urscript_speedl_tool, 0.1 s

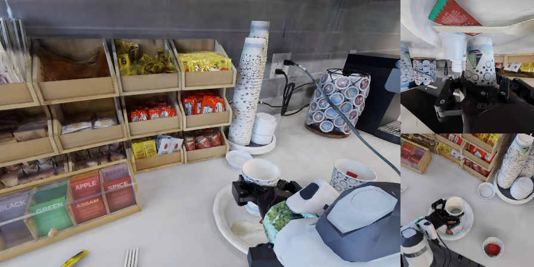R 151 329 375, -2 29 96, -100 1 -2, 82. Camera 416, 1 48 88, 100 -2 0

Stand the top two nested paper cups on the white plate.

speedl(in_tool([0.010, -0.002, -0.013, 0.01, 0.08, 0.03]), a=5)
rq_move(17)
